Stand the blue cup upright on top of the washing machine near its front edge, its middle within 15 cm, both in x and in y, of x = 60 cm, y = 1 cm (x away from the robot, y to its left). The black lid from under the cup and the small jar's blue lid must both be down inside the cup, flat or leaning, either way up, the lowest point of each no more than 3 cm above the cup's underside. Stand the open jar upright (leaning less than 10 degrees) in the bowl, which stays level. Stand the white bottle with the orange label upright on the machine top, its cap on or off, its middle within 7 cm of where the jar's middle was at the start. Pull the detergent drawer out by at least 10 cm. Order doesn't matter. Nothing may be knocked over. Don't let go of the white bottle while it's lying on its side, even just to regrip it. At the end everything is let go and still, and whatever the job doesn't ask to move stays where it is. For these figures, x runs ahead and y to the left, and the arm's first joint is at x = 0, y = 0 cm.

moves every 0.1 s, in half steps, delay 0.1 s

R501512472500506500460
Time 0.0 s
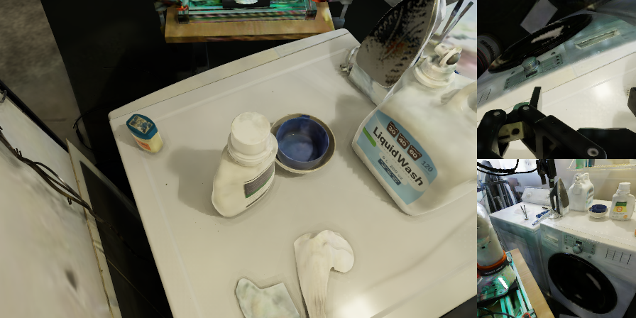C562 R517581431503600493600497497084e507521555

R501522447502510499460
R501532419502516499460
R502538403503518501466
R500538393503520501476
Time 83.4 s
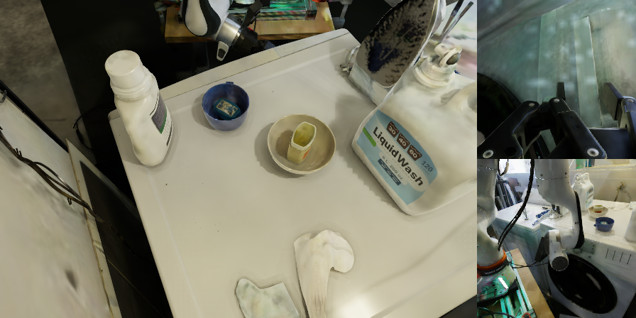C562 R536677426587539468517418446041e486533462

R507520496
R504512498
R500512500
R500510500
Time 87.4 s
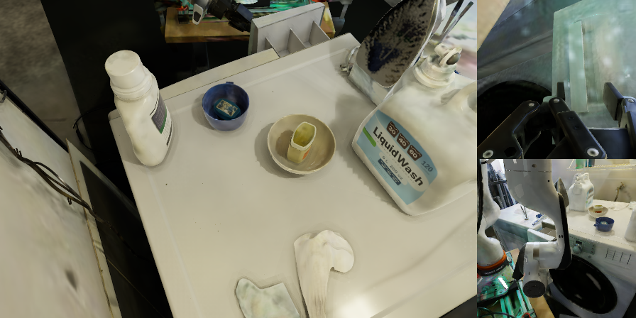C562 R516671458585541468518418445041e478525477

R500506500
R500506500
R500506500
R500506500
R500506500
R500506500
R500504500
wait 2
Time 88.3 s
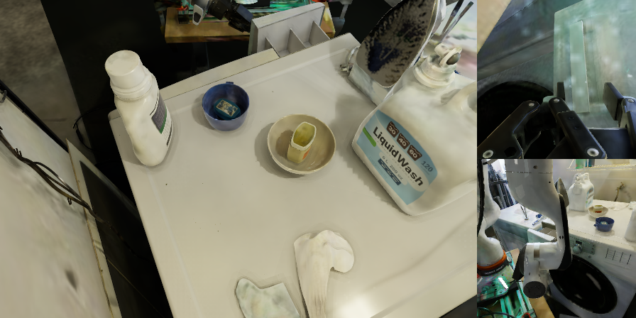C562 R516672458586541468518418445041e477526476

hold
hold
hold
R481478494498498501540
R459454488498498501540
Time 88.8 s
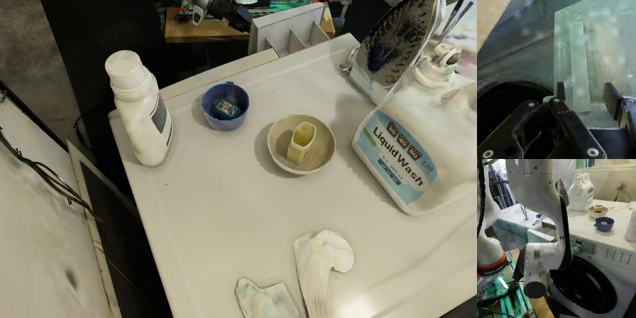C562 R516672458586540468518418445042e477526477

R437434480498500501540
R422418474501504502532
R440432478501504502523
R462450484501506502515
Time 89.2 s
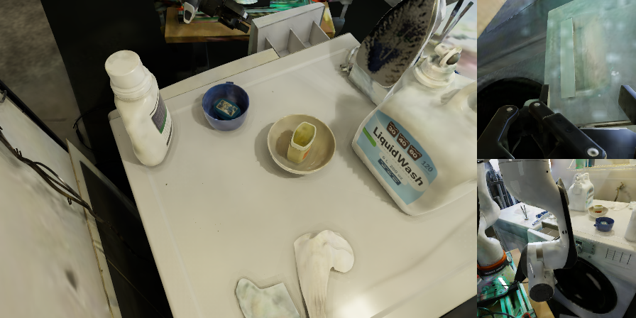C562 R509666456587539470519418447074e479523481

R485470493501506502506
R496482500
R499488503
R500488504
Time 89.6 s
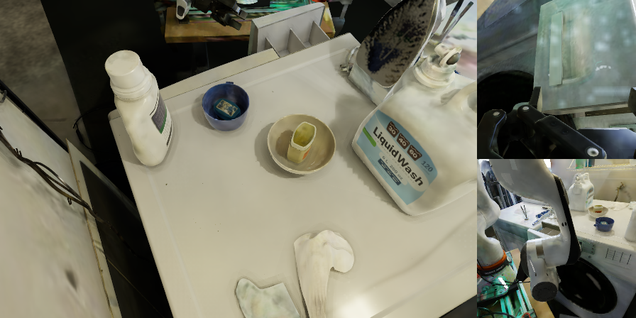C562 R506662455586540469519417447085e481520485

R499488503
R498490501
R497492499
R499496498
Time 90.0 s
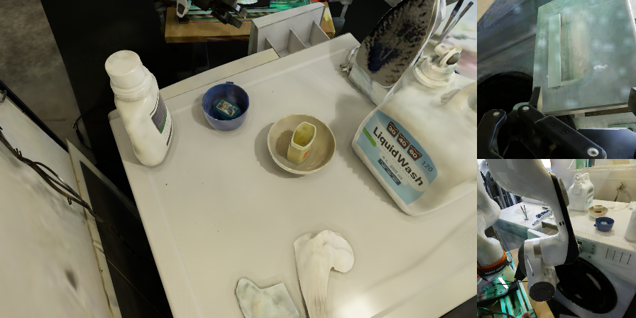C562 R506661455586540468518418446085e482519487

hold
hold
R500504500
R500506500
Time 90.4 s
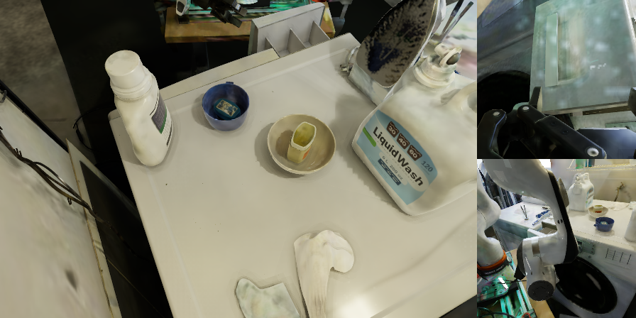C562 R506660455586540468518418446085e483518488

R500506500
R500506500
R500506500
R500506500
R500506500
R500506500
R500506500
R500506500
R497504499
R497504499
R497502499
hold
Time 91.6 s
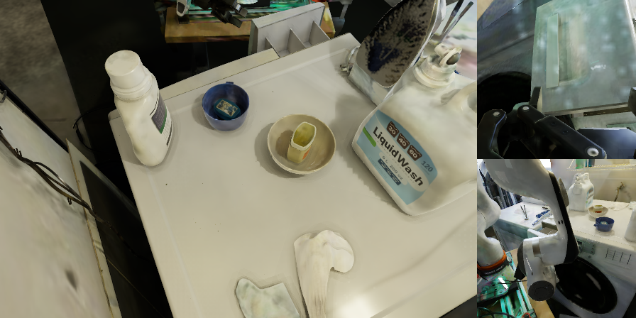C562 R506660455586540468518418446085e482519488

hold
hold
hold
hold
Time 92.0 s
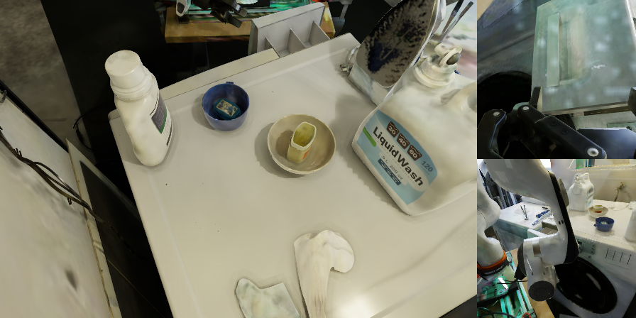C562 R505660455586540468518418446085e482519488

hold
hold
hold
hold
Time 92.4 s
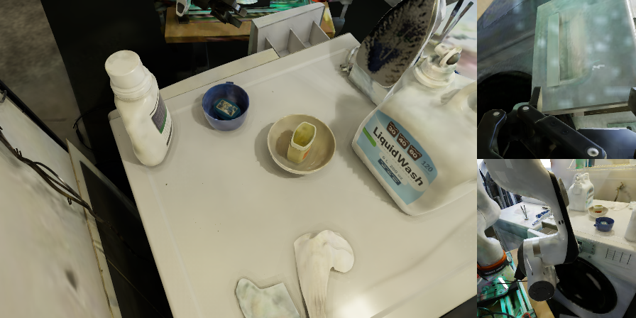C562 R505660455586540468518418446085e482519488

hold
hold
hold
hold
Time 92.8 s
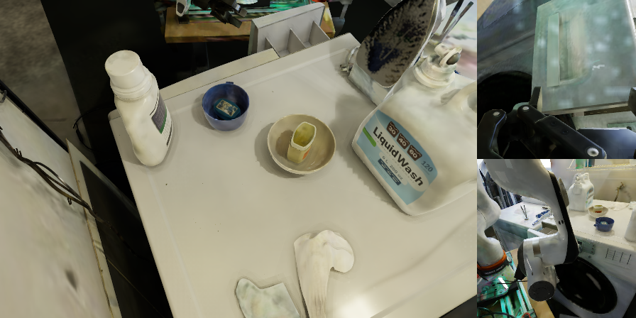C562 R505660455586540468518418446085e482519488

done
